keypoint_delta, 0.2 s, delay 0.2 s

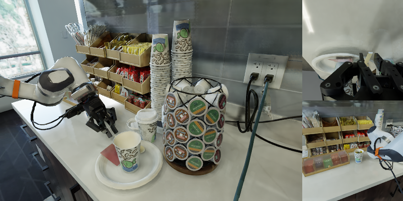R -173 408 581, 52 78 -36, 55 1 83, 30. Camera 453, -2 42 91, 100 4 0

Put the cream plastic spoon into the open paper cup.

R513518496507497505502496498
